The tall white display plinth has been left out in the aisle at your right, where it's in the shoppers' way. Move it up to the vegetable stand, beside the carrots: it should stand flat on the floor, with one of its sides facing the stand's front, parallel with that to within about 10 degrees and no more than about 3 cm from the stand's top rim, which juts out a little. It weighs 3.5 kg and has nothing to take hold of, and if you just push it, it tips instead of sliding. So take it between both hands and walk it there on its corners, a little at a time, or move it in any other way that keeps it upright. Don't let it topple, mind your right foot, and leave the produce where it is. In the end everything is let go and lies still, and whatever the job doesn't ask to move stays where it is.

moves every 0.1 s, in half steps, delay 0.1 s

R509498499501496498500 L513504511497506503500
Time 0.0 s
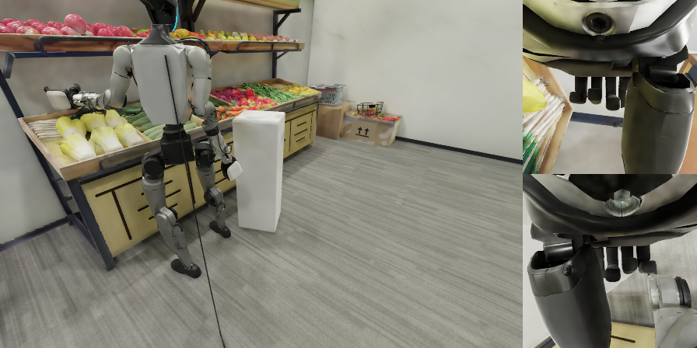C529 R457637525473534590566575491096e447553480 L260540538449442564579496561099e348545493

R515494499502494494500 L528508523492512505500
R525490496501488492500 L554512545486524510500
R537486497502484488500 L575512562483532513500
R551482495502478484500 L603514580479542516500
R557480491501474481500 L622516592479550518500
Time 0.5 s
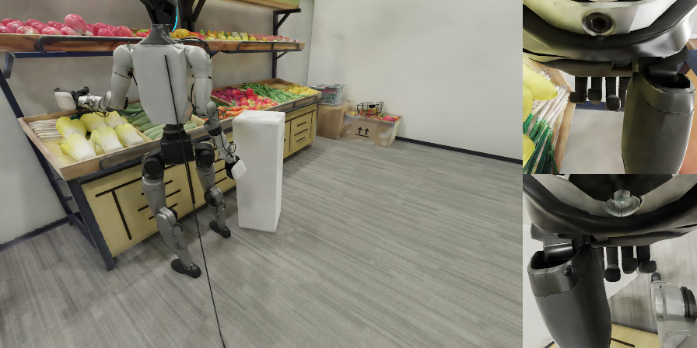C529 R462636524469535588570571496096e449553479 L270543545461446575587504549099e350546490

R560476488501472481500 L634516592480552518500
R559474490501472481500 L640516590483552517500
R559470490499472480500 L646514584484552515500
R562470489499470480500 L649516576484552515500
R561466490497470480500 L652518567486552514500
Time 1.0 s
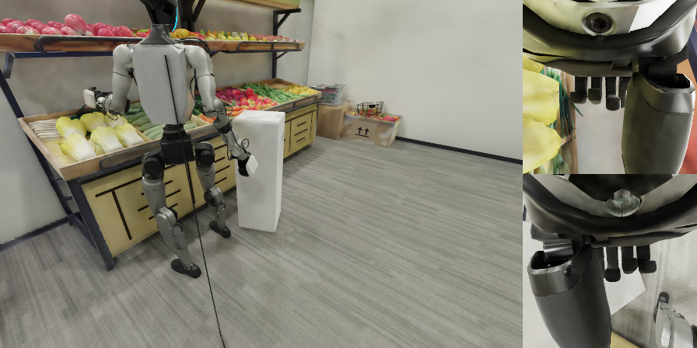C529 R476630520455542579579560513096e458550475 L302547566504457590598520505099e355548485

R562468487496472482500 L654522563487552512500
R561464490496474482500 L657522554488552510500
R561464490494474481500 L657520547488552510500
R563462491495474479500 L661524538488552510500
R564460494495474479500 L661530532486550510500
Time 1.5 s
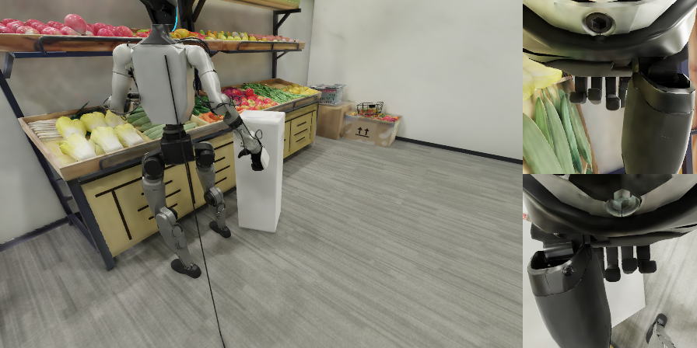C529 R488624517446552566582550528096e466545473 L336552578544468584589527464099e357548483

R564456494495474479500 L661534521486550510500
R564454494495474479500 L660534516486550510500
R563450498493474478500 L661536508486550510500
R561448501493474478500 L661536502486550510500
R558446504494474481500 L660540493485550512500
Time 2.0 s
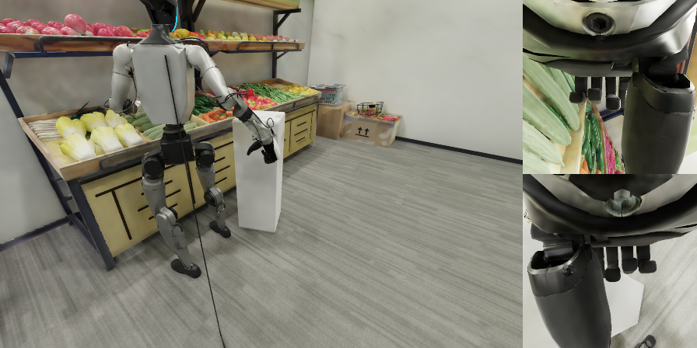C529 R500615514442563551581541542096e473539473 L371561581575482564566527430099e358549485

R557448508494476481500 L661544487483552511500
R557444508494474481500 L660550478483552513500
R557440513493474478500 L656552470483552513500
R556438516496474477500 L654562459479550516500
R551438519495474479500 L650566451477550517500
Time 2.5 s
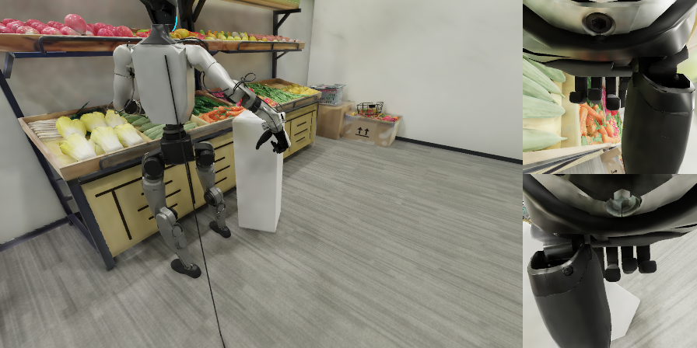C529 R510606515442574534576534556096e479532474 L404572575595498530530522407099e360550491

R549434524495474479500 L647568441475552521500
R549432529496474477500 L643568435477552521500
R541434532499478480500 L625564433479548522500
R539438533501480481500 L608560433481544523500
R533444531502482484500 L583548441484538520500
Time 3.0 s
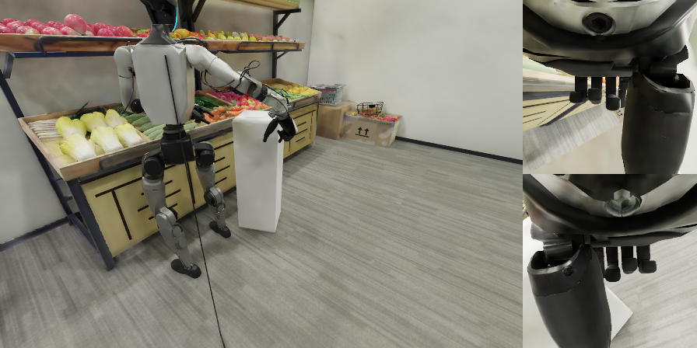C529 R517595517446582518568529568096e484526475 L431587562598517492491507401099e365552499

R531448531502484484500 L570538449487532519500
R526454529503490486500 L555526461491524514500
R522458527504492489500 L545518470494518511500
R521466525507496492500 L530506481499510504500
R522472521507500494500 L522496491
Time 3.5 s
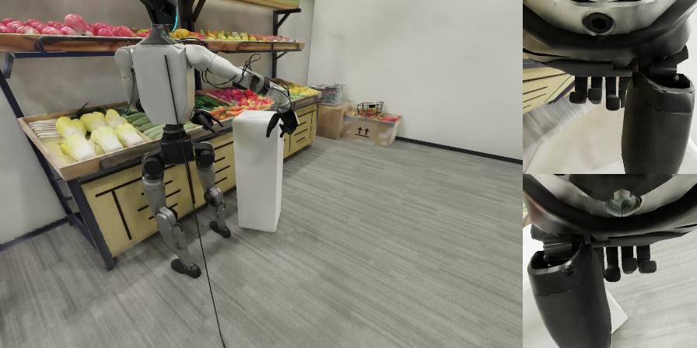C529 R519591519449586511563528573096e485522476 L439595554593528474474498404099e368552504

R520474520508500495500 L520488499
R519476518507500494500 L519488501
R517476517507500494500 L519488501
R517476519507500494500 L513490500
R513480517507502494500 L508492501
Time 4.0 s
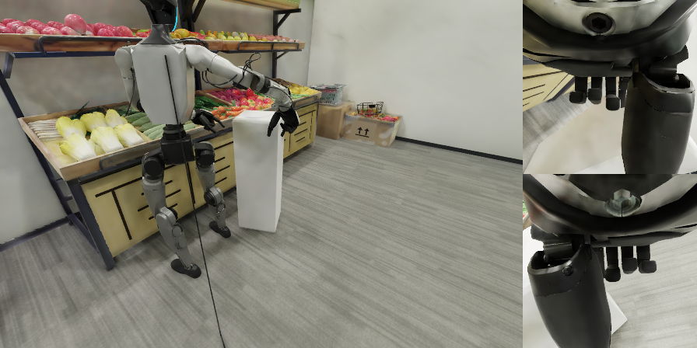C529 R520589520451586511562526574096e486522477 L441594553593527474473499404099e369552504

R509488510 L506494502
R506492507 L504496501
R503496503
hold
hold
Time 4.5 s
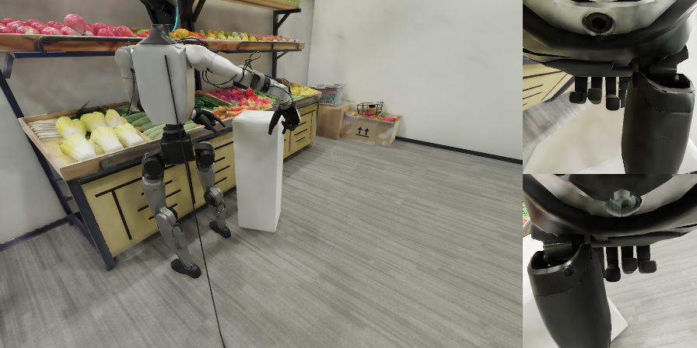C529 R521588521452587513563524573096e486522477 L442594554593527473473499404099e369552505

hold
hold
R497492525498492499500 L516490497497512501500
R497484550498484499500 L533482497497526503500
R491486548494480498500 L539486493495532507500
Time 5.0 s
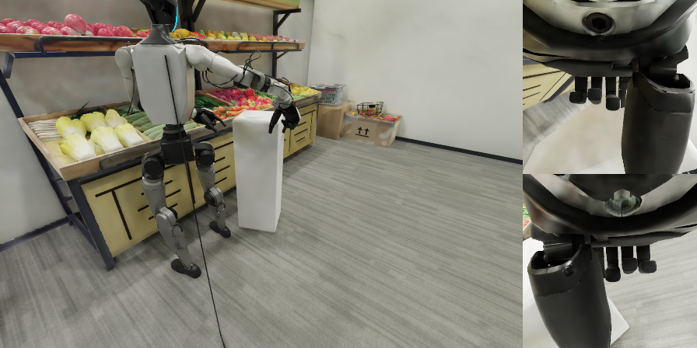C529 R521586525452587513562522575096e486521478 L443592554591528470469500405099e370551507

R486498527488480498500 L537496486492532505500
R483506513488482498500 L532500484492528505500
R486506510492484497500 L526502486492524504500
R480506508496488500500 L526498482494516500500
R471506510499488504500 L525492479494510493500
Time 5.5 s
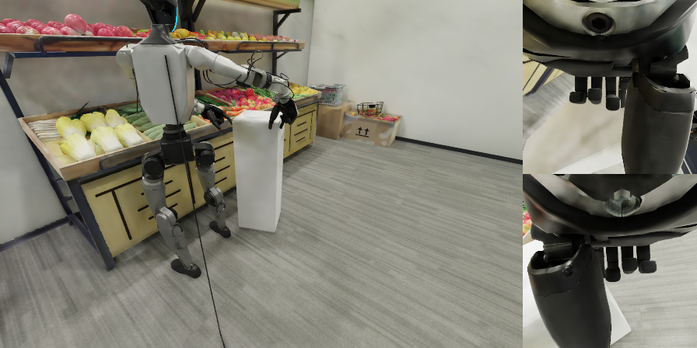C529 R520585532454589505554524581096e487521484 L452590553581530449448496415099e375548517

R462504516502488507500 L525484479496508492500
R454504519503484510500 L531476475497510490500
R452504521504484512500 L531474479500508489500
R449504524506482513500 L531470486500508489500
R445502527508482514500 L532466488500508487500
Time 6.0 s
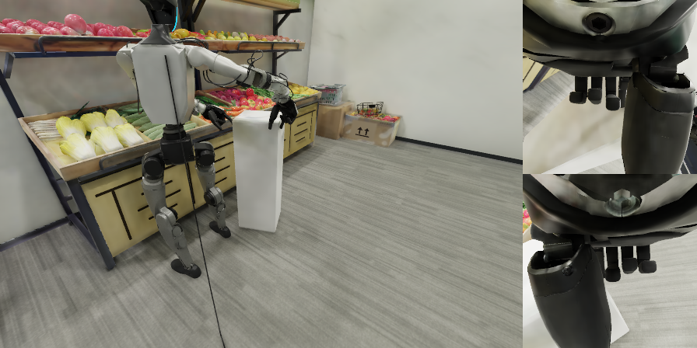C529 R520585532455589504555524580096e487521483 L452590552581530449448495415099e377547518

R443502528508480514500 L531464490500506487500
R435502525511484517500 L528464493500506487500
R428500522514486520500 L524466494502506488500
R418498525519490524500 L518466496504506489500
R414496524518490526500 L515466499504506489500
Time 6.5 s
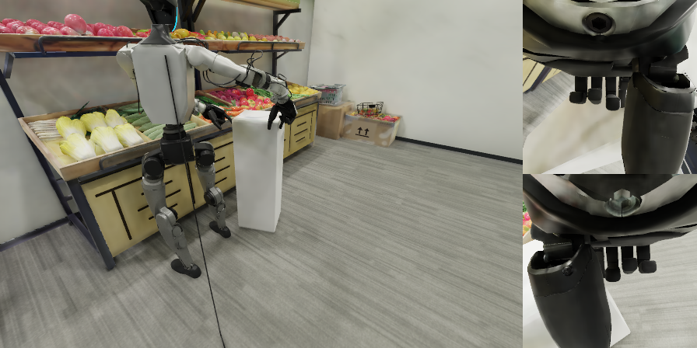C529 R518585532454588509557522579096e487521480 L452590554581531450449495414099e376547519

R407492526522490527500 L512466502506506489500
R404490529524490528500 L511466504506506489500
R402488530526490529500 L511468506505506491500
R401486532526490529500 L511468506505506491500
R400484534526490529500 L511468504505508491500
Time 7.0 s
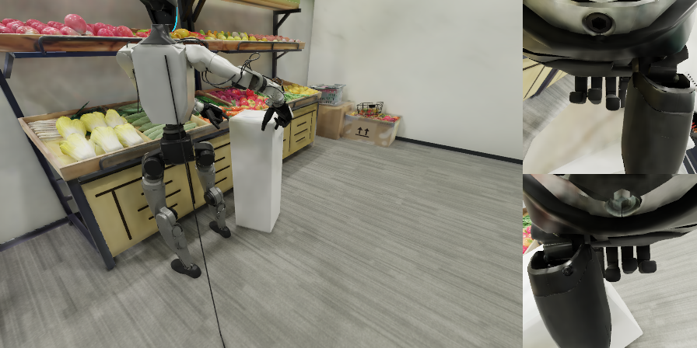C529 R511586530448583521562520576096e484522473 L448590558582534453451496413099e374547520

R400482534526490527500 L512468502503508491500
R400480534526488527500 L513470500503508491500
R400478535527488525500 L513470499503508491500
R401476536529488526500 L514470497503510491500
R401474538529490526500 L516472497503510491500
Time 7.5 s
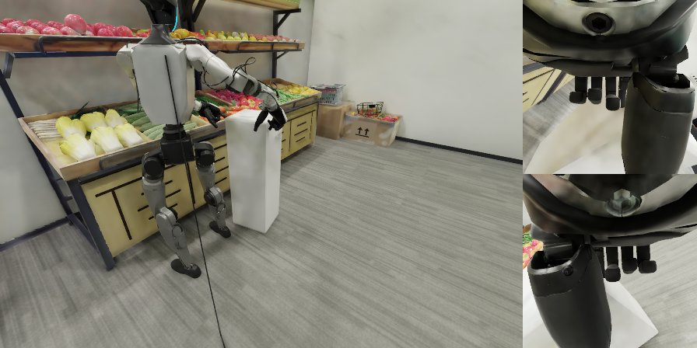C529 R502587530443575535568518571096e480525466 L444590563582537456454497411099e373546521

R399474537531488526500 L516472497503510492500
R399472537529488526500 L516474497503510492500
R399470537532488524500 L516474497503510492500
R396470539532488524500 L514476497503510492500
R398468539530486524500 L515476495503510492500
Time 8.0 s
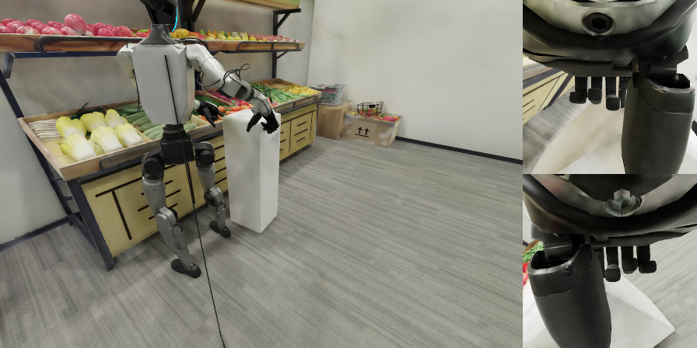C529 R494588530441565549573517566096e474527461 L440590567582540459456498410099e372545523

R401466543530486522500 L517476494503510492500
R406466542528484521500 L520478492501510492500
R412464542527482519500 L521478489501512492500
R422464539524478515500 L525478484501512492500
R429464538521476512500 L527476478500514489500
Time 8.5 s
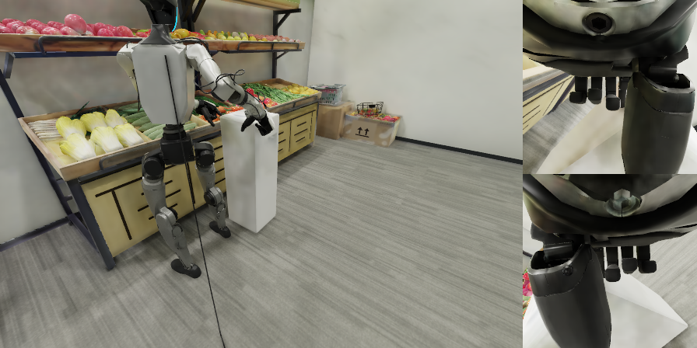C529 R489588530441558556576518562096e470529458 L438590570582542462458499409099e371544523

R432464539519476511500 L529476479500514489500
R432464539519476511500 L530476477500514489500
R432464539519476511500 L530476477500514489500
R435464538519476511500 L531476475500514489500
R435464538519476511500 L531476475500514489500
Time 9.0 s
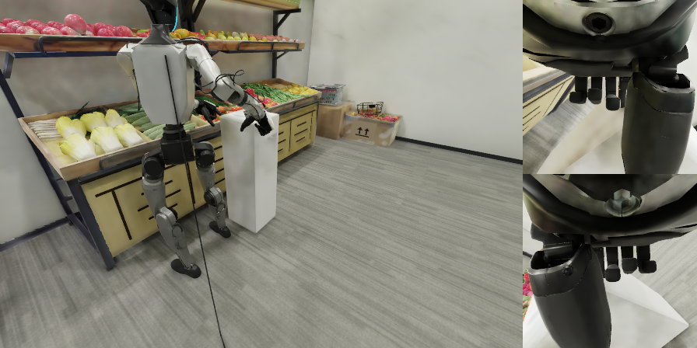C529 R488588530441558556576518562096e470530458 L438590571582542462458499409099e371544524

R435464538519476511500 L530476477500514489500
R468480518514484507500 L519488483498508495500
R499494497509490503500 L508498490498502499500
R511510493504492501500 L510496489
R521528491499498497500 L511496487
R518570498488500493500 L510498484496506499500
R510606502480500491500 L510498484496506499500
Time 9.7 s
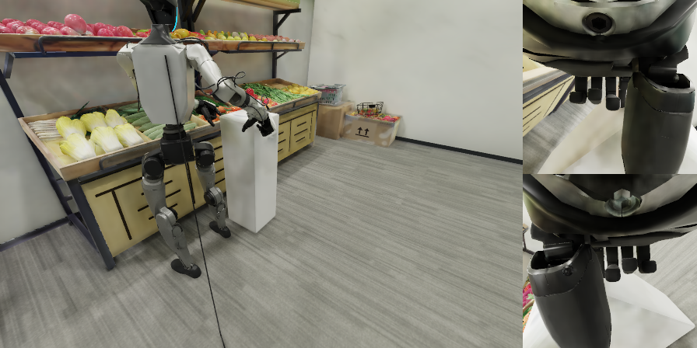C529 R492591531439556556574517565096e471533463 L438590570582542462459499409099e371544523

R499636502471502492500 L510498484496506499500
R495646502469500491500 L510498484496506499500
R486638503471498492500 L510496484496506499500
R483628500471498492500 L511496487497506497500
R468594501481494495500 L510496489499506497500
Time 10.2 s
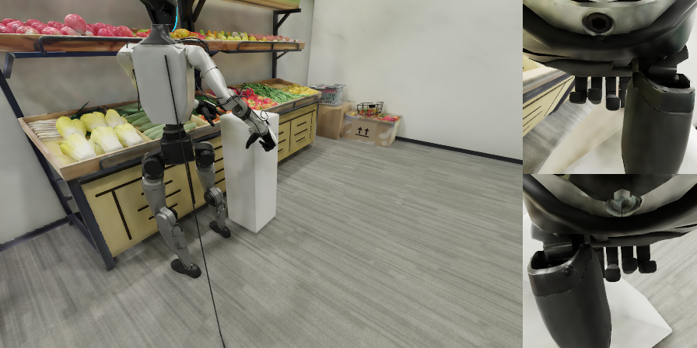C529 R494618536446569547578522559096e471543477 L438590570582542462459499409099e371544523

R457568506485492499500 L509496488499506497500
R446532520497488503500 L514492484500506496500
R439510537504484506500 L520488480498508495500
R426494550511480510500 L525486477498510493500
R413488564514476514500 L529484472498512493500
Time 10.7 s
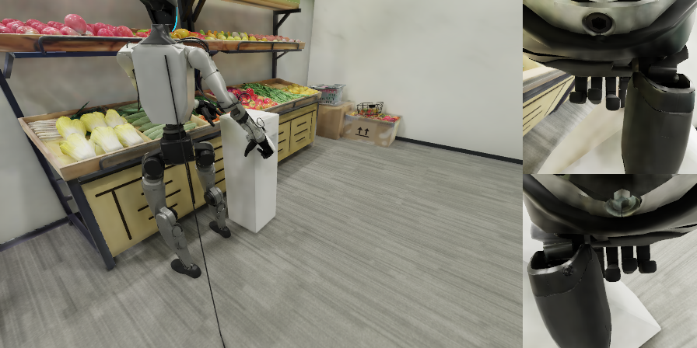C529 R492625537448573544579523557096e469547486 L438590570583542463459499409099e371544523

R409486569516476514500 L523484479500512494500
R406484570517478517500 L514484486501510496500
R397482577518478520500 L507484492503510499500
R388480584518476520500 L501484498504508500500
R380478590520476520500 L491486507506506502500
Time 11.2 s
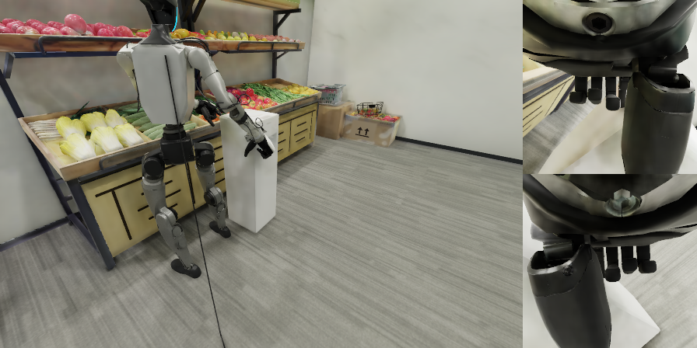C529 R492626538450574545581522554096e468547486 L438590570582543462458499409099e371544523

R369476595521474523500 L486488514508504503500
R363472599523472525500 L482490519507502505500
R363470601523470525500 L480490520507500505500
R363470601525470526500 L480490520507500505500
R363468601525472524500 L482490521509500505500
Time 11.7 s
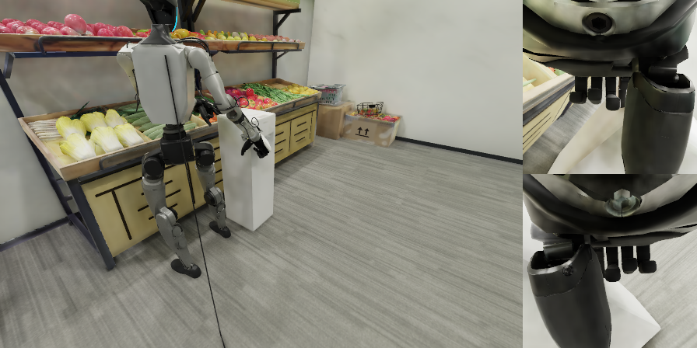C529 R486627543450573546582524552096e466549487 L432590574579550465460500408099e369543524

R363466599525472524500 L482490521507502505500
R363464599525472524500 L484490520507502505500
R363464599525472524500 L485490518507502505500
R363462599525472524500 L483492517507500505500
R361460600525470524500 L482490519507500505500
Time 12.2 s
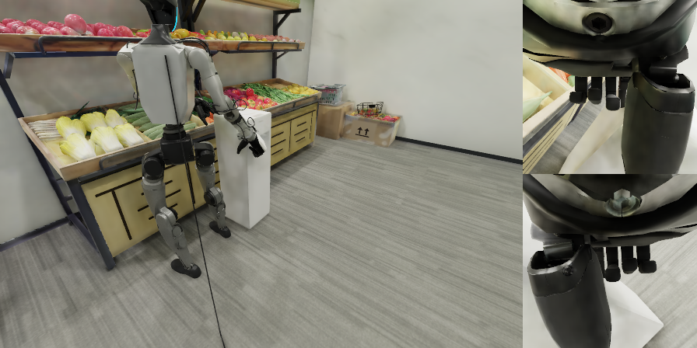C529 R480627548448570549583525550096e463550489 L426590578577556468462501408099e367542526

R361458600525470524500 L484490522508500503500
R362458598526470522500 L484490520506502502500
R362456596526470522500 L486490520506502502500
R362456596526470522500 L487490519506502502500
R362454596526472522500 L487490519508502503500
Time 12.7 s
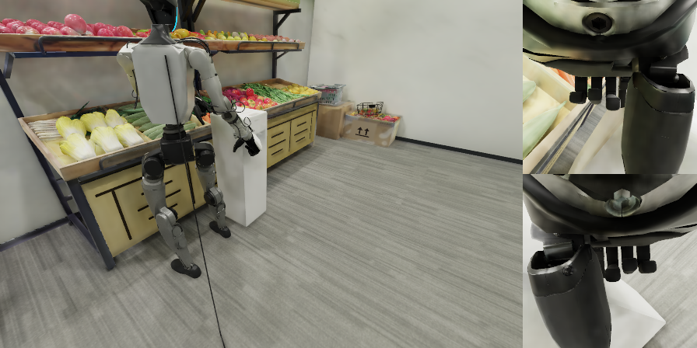C529 R474627554447568550582527550096e461551492 L420591583575561473464502407099e365541527

R363454594526472522500 L489490517508502503500
R364452593526470522500 L489490519508502503500
R364452593528470523500 L489490519506502502500
R361450594528470523500 L489490519506502502500
R361450594528470523500 L489490519506500502500
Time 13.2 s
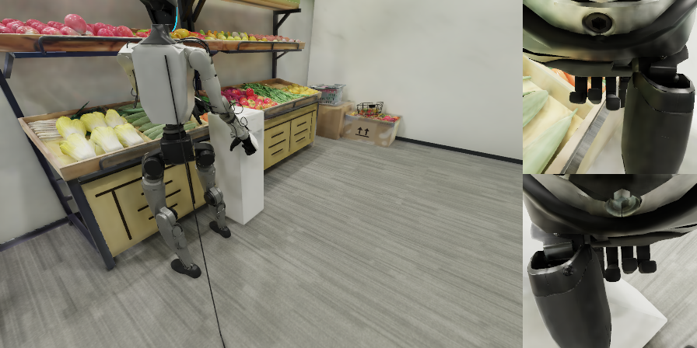C529 R469628559446566552582528549096e458552496 L415591588572566477466504406099e364539528

R362448592528470523500 L489490519508500503500
R362448592526470522500 L489490517506502502500
R362446592528470523500 L489490519506502502500
R363446588526470522500 L492490516506502502500
R366444585526470522500 L494490515506502502500
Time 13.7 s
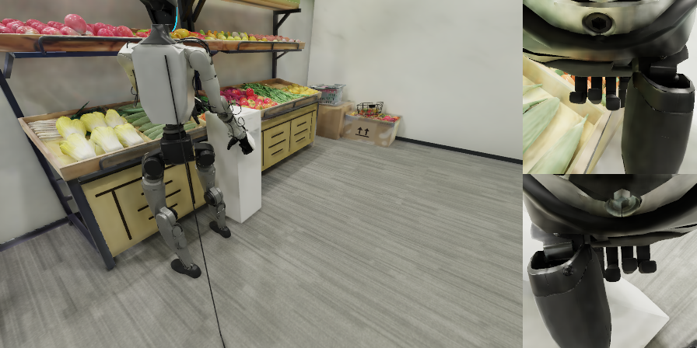C529 R464628563445564554582529549096e456552499 L410592591569569480468505405099e364538529

R373444579526468522500 L501488509
R379446575527468520500 L506488507
R381446574527468520500 L509488503503504497500
R382444572525470520500 L509488503501504496500
R382444572525470520500 L509488503503504497500
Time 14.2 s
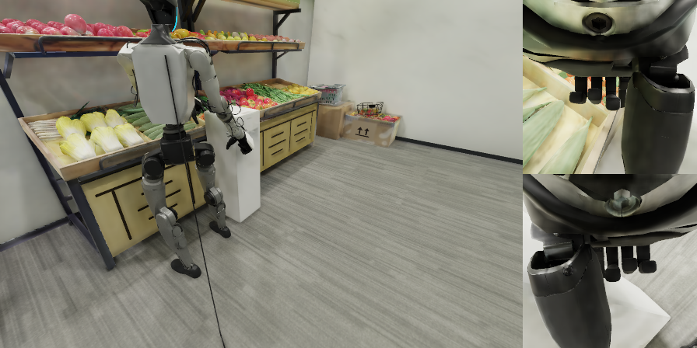C529 R463628564445564554582530549096e456552501 L409592592569570481469505405099e364538530

R381444574527470520500 L509488503501504496500
R382444572527468520500 L509488503503504497500
R382444572527468520500 L510488502501504496500
R382444572527468520500 L510488502503504497500
R382444572527468520500 L510488502
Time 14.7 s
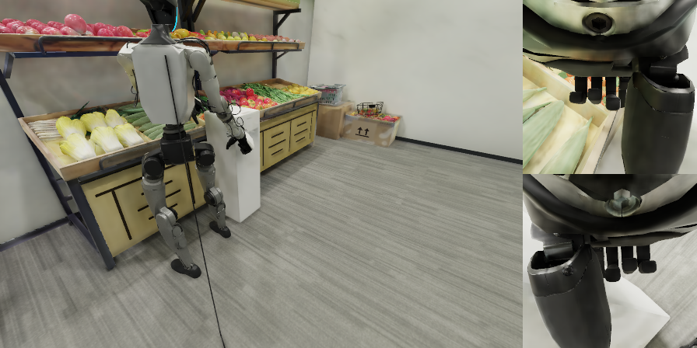C529 R463628564445564554582530549096e456552500 L409592592568571481468505405099e364537530

R413458551520476516500 L506492502
R446472531511484510500 L501496503501502498500
R472484517507492505500 L499498502
R502498501500500500500 L497502503498500499500
R509494482 L480480503
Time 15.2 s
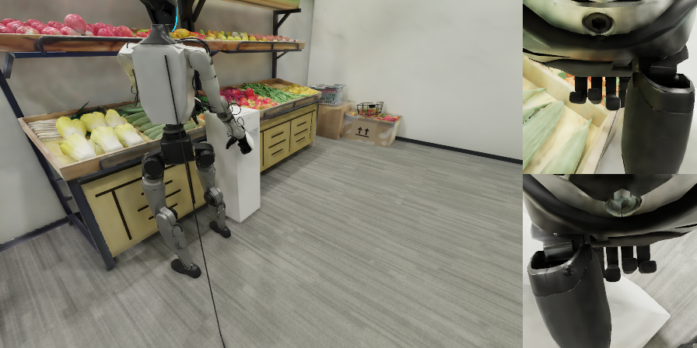C529 R463627563444562554581531549096e457552497 L409592592568571481467506406099e363537529

R513488460 L460460504
R511478447504492500500 L455434494
R501468451506490502500 L445422493503494497500
R494466459508490503500 L446418491506492496500
R491466467508490503500 L450418492506490496500
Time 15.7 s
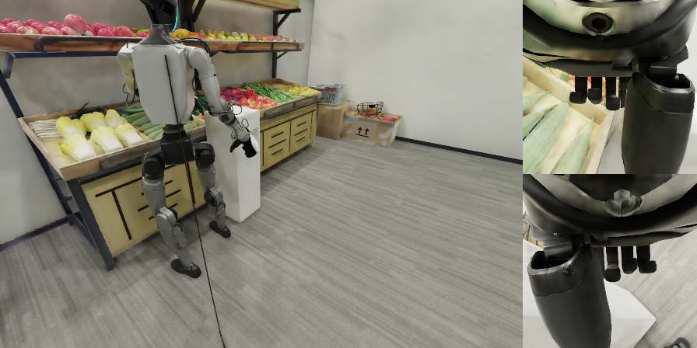C529 R472626547446564554583531547096e459551485 L402583586567570475463503407099e356537526

R487474478508492503500 L456434497503490497500
R484478490508492503500 L463446503505490498500
R479484505508492503500 L470466512505490498500
R477490511506492502500 L472478517505488498500
R476494514505492504500 L475484521503488499500
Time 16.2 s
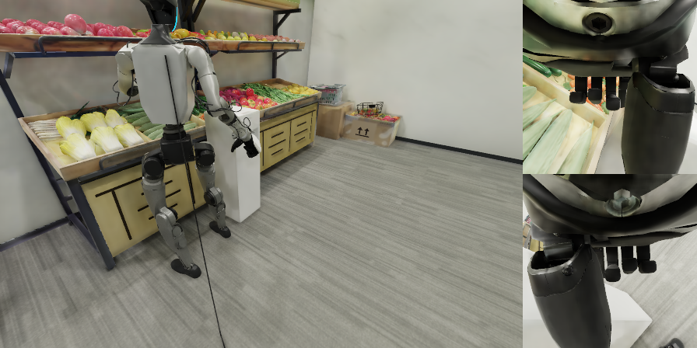C529 R474623541445564554583530547096e460550478 L400575583568569475462504408099e350536523

R474496512503494503500 L473488522503488499500
R475496510503494503500 L473488522504488501500
R475496510503494503500 L472488524504488500500
R478500507501494503500 L480490520504490500500
R485500505 L489492513503494499500
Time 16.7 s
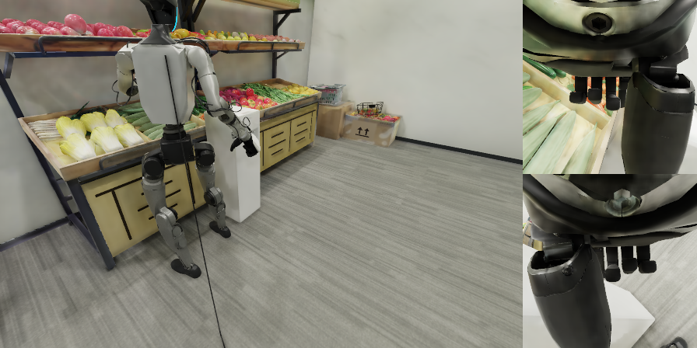C529 R472622542444562555582530549096e460550478 L397574584568570478465504406099e349536523

R490498503 L493498506
R494498504 L497500503
R497498503
hold
hold
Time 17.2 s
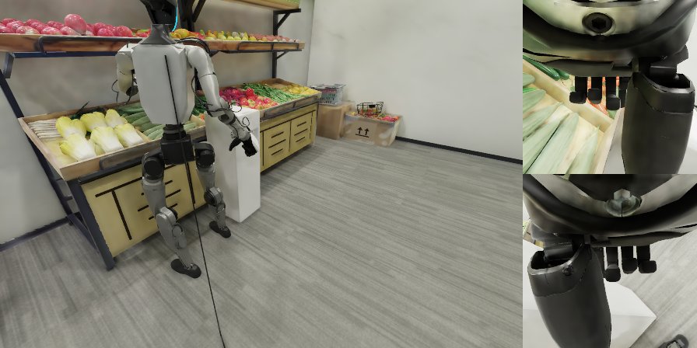C529 R471622543443562554581531550096e460550478 L396573585569569479467505406099e349535523

hold
hold
hold
hold
hold
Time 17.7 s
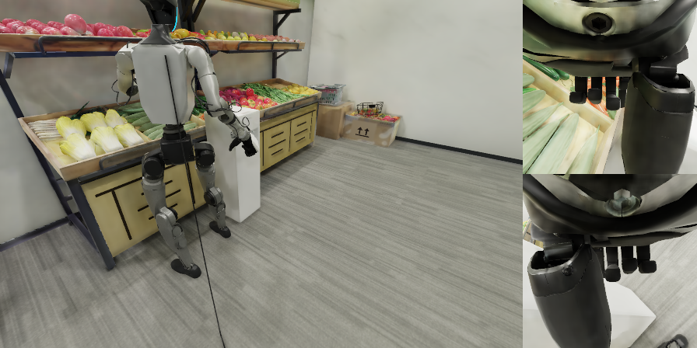C529 R471622543443562554581531550096e460550478 L396573585569569479467505406099e349535523

hold
hold
hold
hold
hold
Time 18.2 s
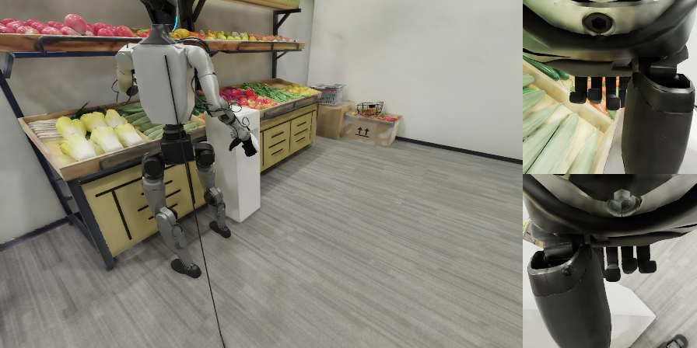C529 R471622543443562554581531550096e460550478 L396573585569569479467505406099e349535523

done
